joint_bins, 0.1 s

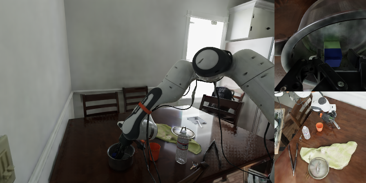R joints -13 46 23 -112 19 178 -58, 677 113 31, 35 28 -90, -65 76 -1, 55. Camera 175 567 572, 60 -77 -22, -78 -62 3

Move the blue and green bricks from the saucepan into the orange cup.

129 128 128 128 128 129 129 166
